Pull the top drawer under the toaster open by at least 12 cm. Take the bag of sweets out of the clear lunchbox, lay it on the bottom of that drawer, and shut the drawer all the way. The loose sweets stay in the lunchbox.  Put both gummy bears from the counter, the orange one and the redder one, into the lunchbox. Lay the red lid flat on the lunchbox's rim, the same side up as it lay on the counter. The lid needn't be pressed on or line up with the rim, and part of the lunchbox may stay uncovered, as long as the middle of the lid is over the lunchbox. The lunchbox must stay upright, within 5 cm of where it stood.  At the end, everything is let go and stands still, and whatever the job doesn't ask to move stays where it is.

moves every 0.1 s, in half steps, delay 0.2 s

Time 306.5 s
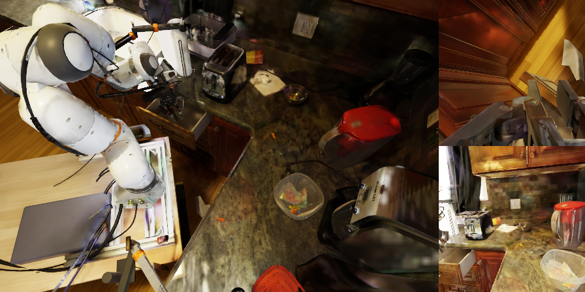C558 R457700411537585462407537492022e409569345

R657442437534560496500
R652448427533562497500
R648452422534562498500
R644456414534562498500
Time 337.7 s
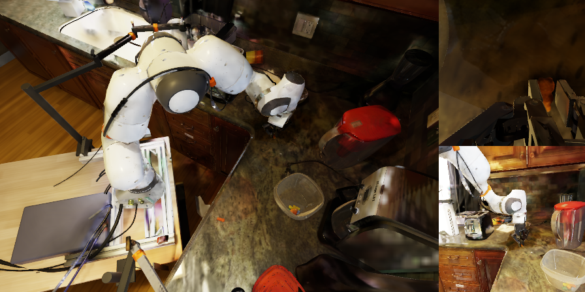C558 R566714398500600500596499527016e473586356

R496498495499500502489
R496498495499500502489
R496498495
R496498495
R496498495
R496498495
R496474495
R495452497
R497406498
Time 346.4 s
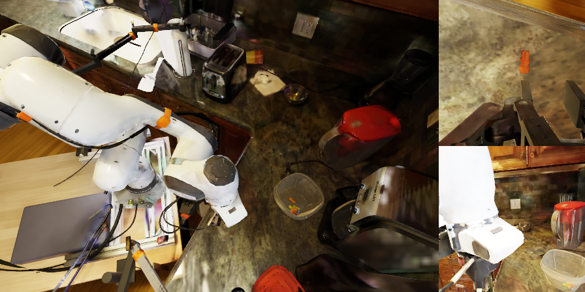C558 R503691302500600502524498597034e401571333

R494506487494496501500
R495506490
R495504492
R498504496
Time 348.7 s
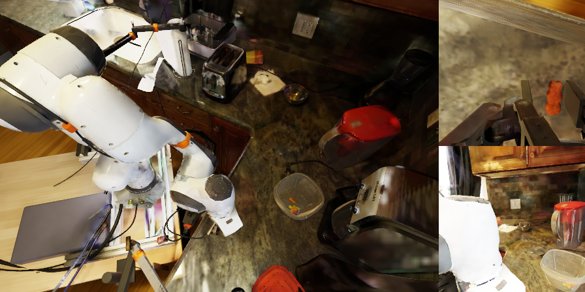C558 R501714298499600499524502597034e424568329

R510498511
R507498507
R505498503
hold
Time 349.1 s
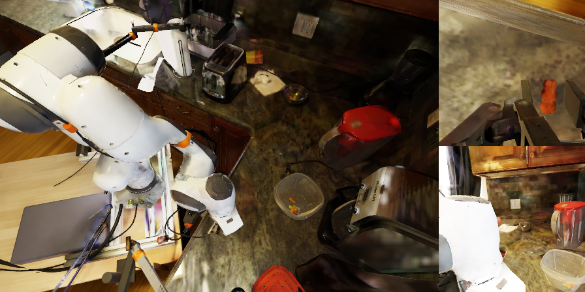C558 R502714300500600499525501597034e424568329

hold
hold
hold
hold
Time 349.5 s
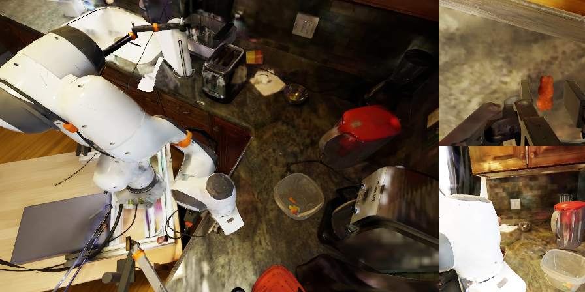C558 R503714300500600500526500597034e424568329

R498502499502500501466
R498500499500500500466
R500500500500498500470
R500500500500498500480
R500500500500498500489
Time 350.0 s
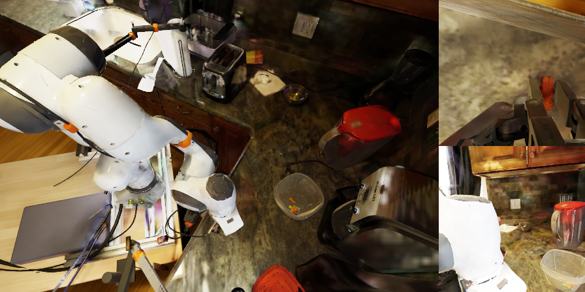C558 R503714300500600500527500596015e424568329

R500500500500498500490
R500500500500498500490
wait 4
R498476499
R498450499
R498402499
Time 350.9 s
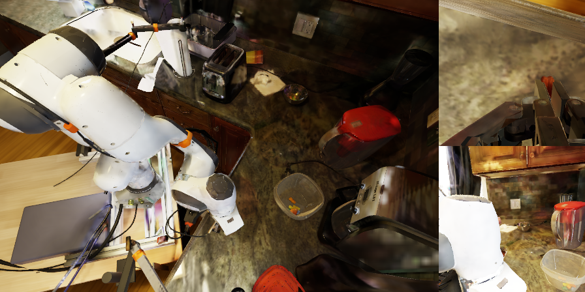C558 R503714300500600500526500597010e423568329

R496358502
R498334503499504497490
R495328504498510496490
R512362510498516496490
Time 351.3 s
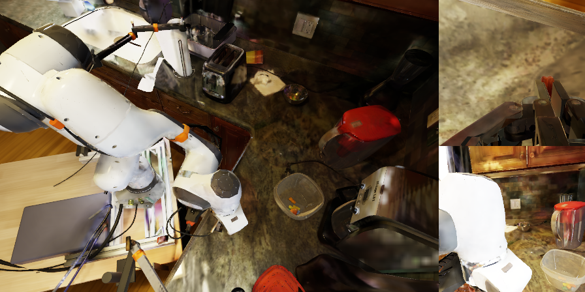C558 R504703300498600501525499597010e415568330

R534400517497518498490
R579446532497520501490
R619478544498522503490
R654496552498524506490
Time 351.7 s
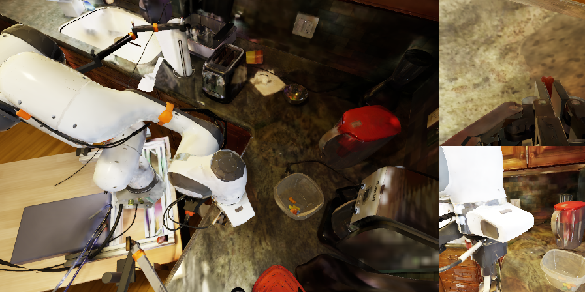C558 R509683301502600501529499596010e403570333

R678508553497524508490
R693514551498524506490
R702518549498524506490
R703516548498526503490
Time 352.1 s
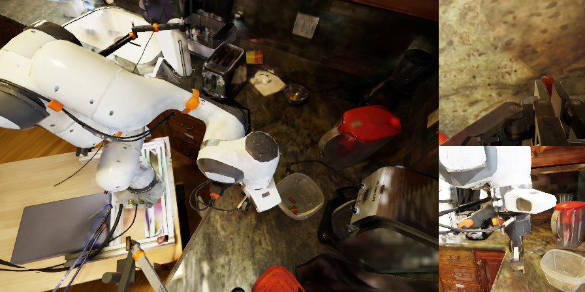C558 R529679310502600501537498593010e418568332

R702514545498526503490
R675516539500524504490
R646518532500522504490
R600540519500520504490
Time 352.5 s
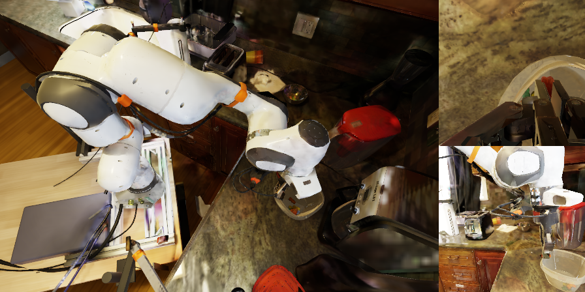C558 R557681318502600500546499589010e444570334

R565558511500520504490
R534584503500518504490
R520602499501516503490
R514602500500512500490
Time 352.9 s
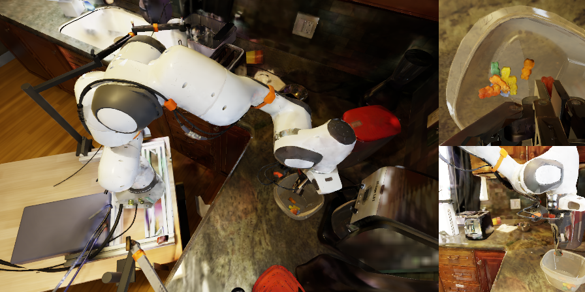C558 R571688322500600500552500586010e461576335

R510596499501510498490
R507576500500508496490
R504558500500508496490
R502532501500508496490
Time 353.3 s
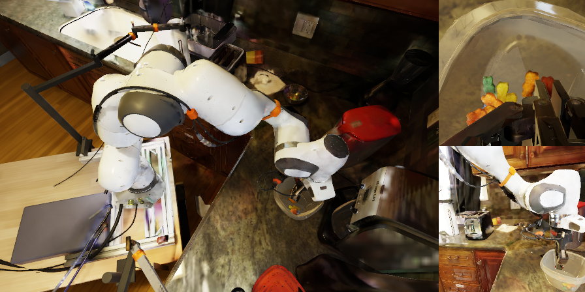C558 R573704322498600500554501584010e469581336

R500510500502508497490
R500498500502508497490
R500492500500506496490
R500492500500506496490
